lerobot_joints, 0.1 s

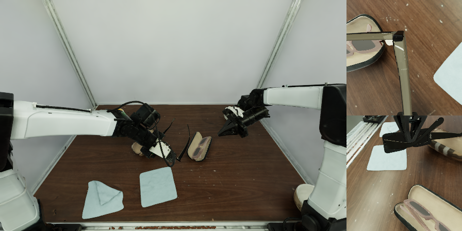R joints 10 112 83 -70 -62 -99, 308 -194 157, -23 85 -48, 97 25 -2, 0. L joints -48 105 71 -26 18 83, 258 37 101, 9 -57 -82, -68 57 -47, 4. Camera -87 6 580, 77 0 -63, -1 -100 0
{"right_j1.pos": 10.5, "right_j2.pos": 112.3, "right_j3.pos": 83.2, "right_j4.pos": -70.1, "right_j5.pos": -61.6, "right_j6.pos": -99.5, "right_grip.pos": 0, "left_j1.pos": -47.9, "left_j2.pos": 104.5, "left_j3.pos": 70.7, "left_j4.pos": -25.6, "left_j5.pos": 17.8, "left_j6.pos": 82.7, "left_grip.pos": 4}

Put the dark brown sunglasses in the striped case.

{"right_j1.pos": 10.5, "right_j2.pos": 112.3, "right_j3.pos": 83.2, "right_j4.pos": -70.1, "right_j5.pos": -61.6, "right_j6.pos": -99.5, "right_grip.pos": 1, "left_j1.pos": -51.2, "left_j2.pos": 108.9, "left_j3.pos": 74.5, "left_j4.pos": -14.5, "left_j5.pos": 17.3, "left_j6.pos": 91.1, "left_grip.pos": 0}
